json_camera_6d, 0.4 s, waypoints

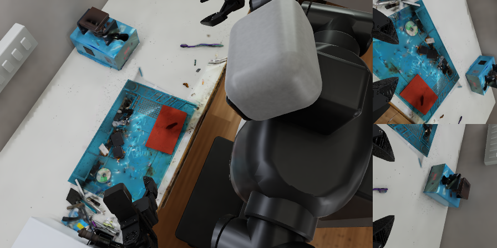R 45 -395 970, -81 20 55, 2 -93 37, 92. L -149 170 778, -24 -37 90, 90 -43 6, 59. Camera 959, 0 -36 -93
{"right": {"position": [0.045, -0.395, 0.970], "rotation": [-0.586, -0.312, -0.748, 0.022, -0.929, 0.370], "gripper": 0.092}, "left": {"position": [-0.149, 0.170, 0.778], "rotation": [-0.366, -0.820, -0.440, 0.899, -0.434, 0.061], "gripper": 0.059}}

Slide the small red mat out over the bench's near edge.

{"right": {"position": [0.045, -0.395, 0.970], "rotation": [-0.586, -0.312, -0.748, 0.022, -0.929, 0.370], "gripper": 0.092}, "left": {"position": [-0.146, 0.149, 0.793], "rotation": [-0.338, -0.844, -0.416, 0.924, -0.381, 0.023], "gripper": 0.052}}
